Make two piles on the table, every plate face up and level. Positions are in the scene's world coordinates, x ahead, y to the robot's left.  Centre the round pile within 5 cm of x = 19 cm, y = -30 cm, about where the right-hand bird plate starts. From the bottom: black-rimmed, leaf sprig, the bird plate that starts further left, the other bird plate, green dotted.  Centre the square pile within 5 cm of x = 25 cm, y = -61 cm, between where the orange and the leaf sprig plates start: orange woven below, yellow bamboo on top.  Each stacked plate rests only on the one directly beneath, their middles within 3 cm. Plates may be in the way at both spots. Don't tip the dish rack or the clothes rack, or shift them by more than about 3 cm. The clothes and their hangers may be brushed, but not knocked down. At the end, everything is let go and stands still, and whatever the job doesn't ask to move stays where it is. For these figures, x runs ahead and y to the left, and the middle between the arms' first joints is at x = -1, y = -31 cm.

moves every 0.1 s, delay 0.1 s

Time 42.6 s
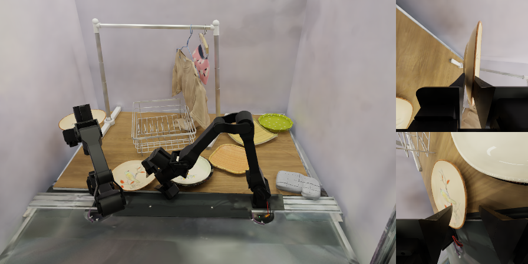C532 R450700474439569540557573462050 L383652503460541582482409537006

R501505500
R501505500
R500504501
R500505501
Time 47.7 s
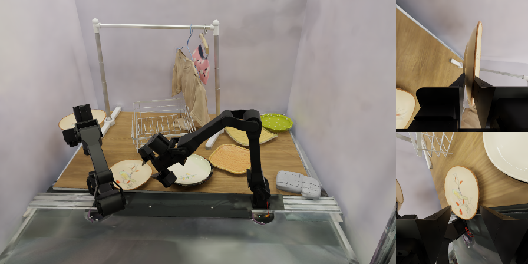C532 R446687476437568538558573465052 L383652503460541582482409537006

R500511501
R500505500
hold
hold
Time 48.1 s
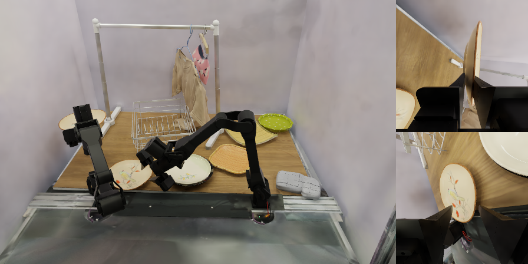C532 R445691476438569538559573464050 L383652503460541582482409537006

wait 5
R500501500
R499503500
R500505500
R500506499
R500504499
R500504500
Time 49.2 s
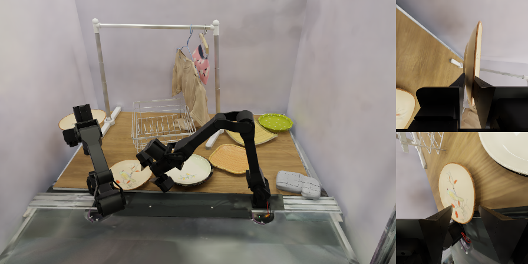C532 R445693476438569538559573464050 L383652503460541582482409537006

R500505500
R500506500
R501506500
R501505500
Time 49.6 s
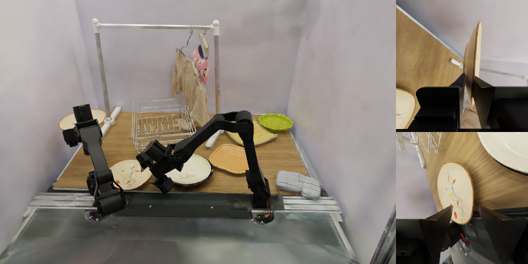C532 R445694476438569538559573464050 L383652503460541582482409537006

R501506500
R501506500
R501505500
R501505500
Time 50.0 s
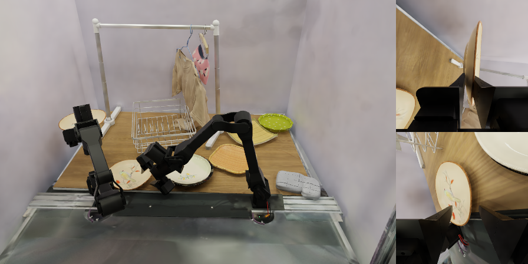C532 R445696476438569538559573464050 L383652503460541582482409537006

R500505500
R500506499
R500505500
R501505500
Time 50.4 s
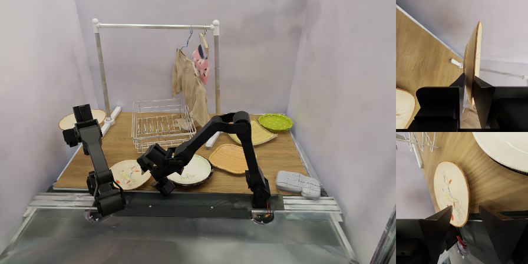C532 R445698476438569538559573464050 L383652503460541582482409537006

R501505500
R500506499
R500505499
R501505500
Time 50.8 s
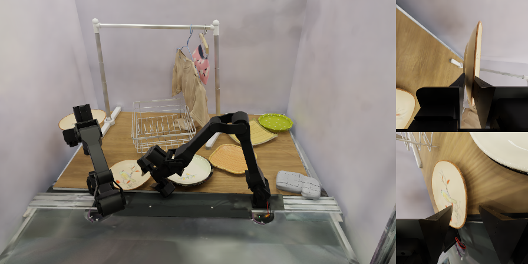C532 R445699476438569538559573464050 L383652503460541582482409537006

R501505500
R501506500
R500505500
R500505500
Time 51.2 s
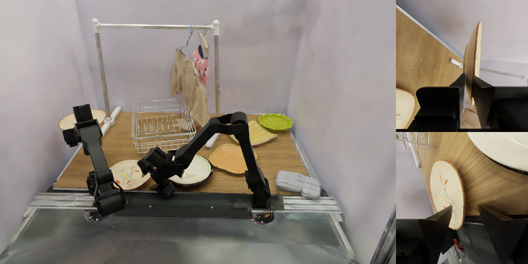C532 R445701476438569538559573464050 L383652503460541582482409537006

R500500500
R500500500
hold
hold
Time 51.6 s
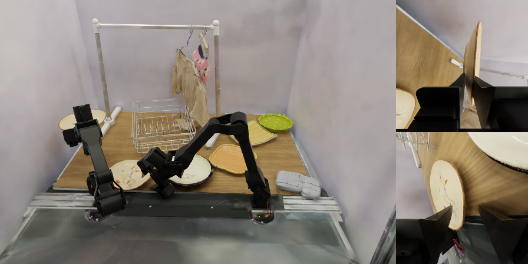C532 R445701476438569538559573464050 L383652503460541582482409537006

R499499501
R498496501
R493497503
R490499506
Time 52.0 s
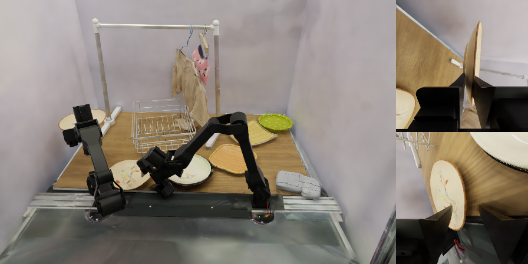C532 R444701476438569538559573464050 L383652503460541582482409537006

R488500507
R488500507
R488500508
R488501507
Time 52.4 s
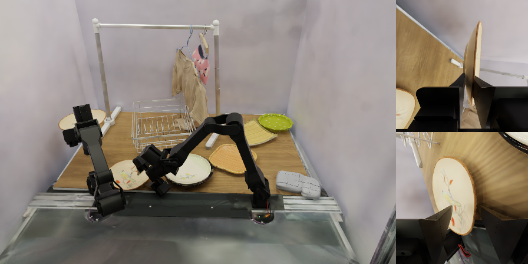C532 R440701478438569538559573464050 L383652503460541582482409537006

R491501506
R494500503
R501500500500500500460
R505501496500500500460
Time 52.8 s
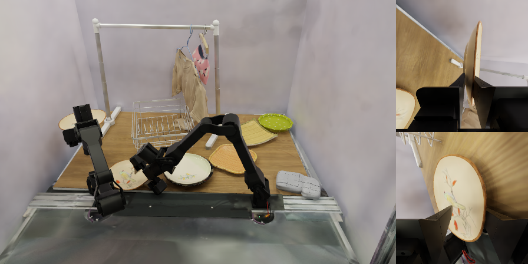C532 R437701481439569538559572464044 L383652503460541582482409537006

R504500497500500500463
R501499498500500501485
R500499500500500501493
R500500499500500500493
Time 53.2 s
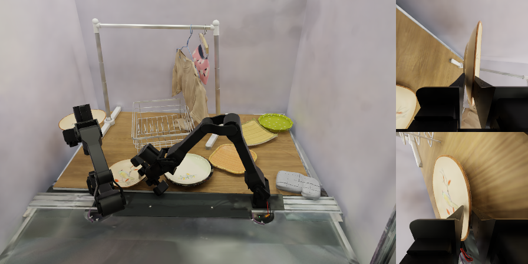C532 R438701480439569539559573465008 L383652503460541582482409537006

R500500500500500500493
hold
R501494500501500501493
R502487501502500503493
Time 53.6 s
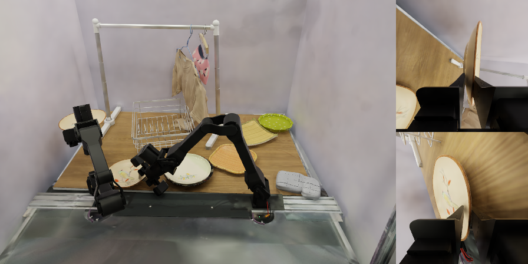C532 R438701480438569539559573465008 L383652503460541582482409537006

R503480503503499505493
R504476504504499506494
R506469505505498508495
R508464505505497509495
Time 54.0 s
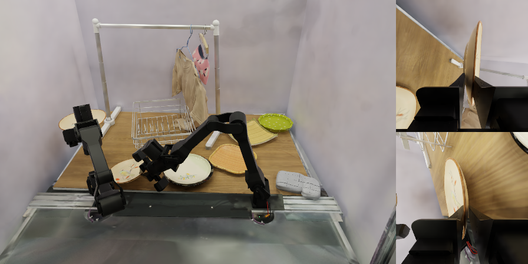C532 R439694481434563540555577468005 L383652503460541582482409537006

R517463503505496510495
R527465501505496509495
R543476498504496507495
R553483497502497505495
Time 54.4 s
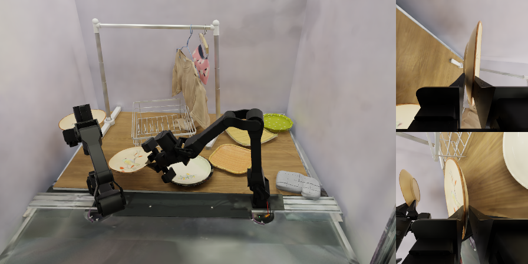C532 R445682482426554540547584475005 L383652503460541582482409537006

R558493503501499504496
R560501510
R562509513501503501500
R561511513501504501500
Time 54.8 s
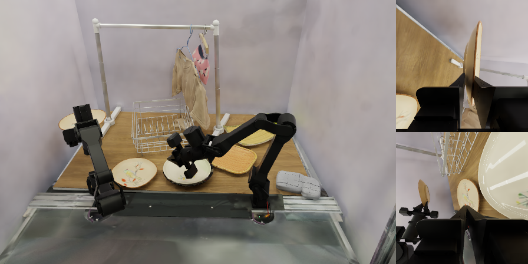C532 R471677485422547540542588477000 L383652503460541582482409537006

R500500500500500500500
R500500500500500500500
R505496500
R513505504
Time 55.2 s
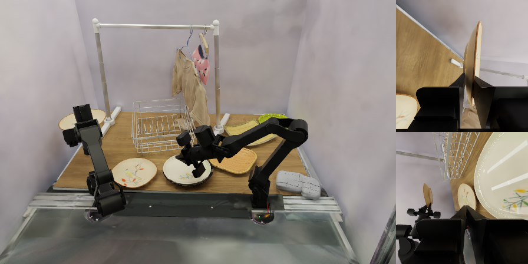C532 R476676486421545542539589478000 L383652503460541582482409537006

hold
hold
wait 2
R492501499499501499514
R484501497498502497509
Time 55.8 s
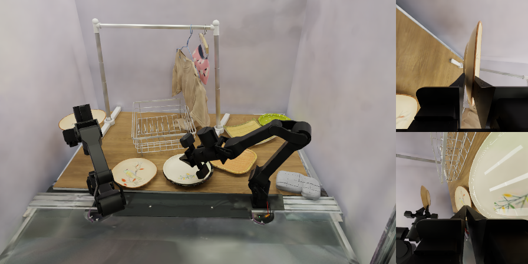C532 R480679486423547542541588477000 L383652503460541582482409537006

R465500492497504494525
R452501488496506492511
R444502482495507491531
R444505480494506491516
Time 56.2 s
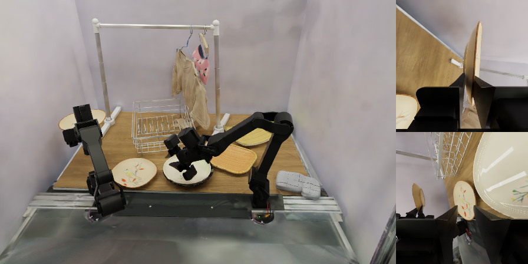C532 R467679483428554544546584472030 L383652503460541582482409537006

R457516485494505491517
R470526493494505492500
R485529499496503494500
R493524501497501496500
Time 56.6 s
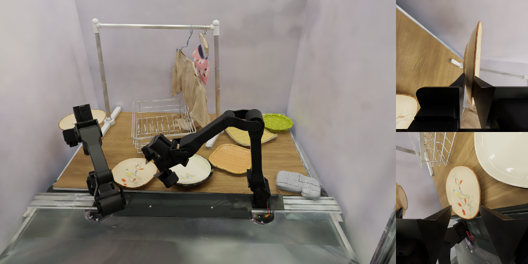C532 R450687477440567544554575461053 L383652503460541582482409537006

R498513501
R499505501
hold
hold
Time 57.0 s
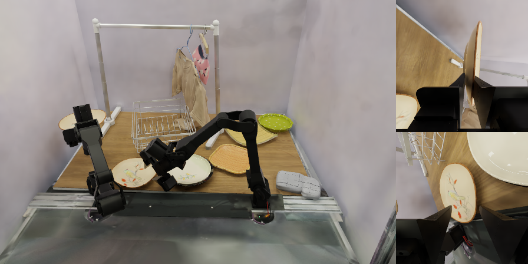C532 R448691477442569543556572459053 L383652503460541582482409537006

hold
R499502499
R499503499
R499504499
R500505499
R500505500
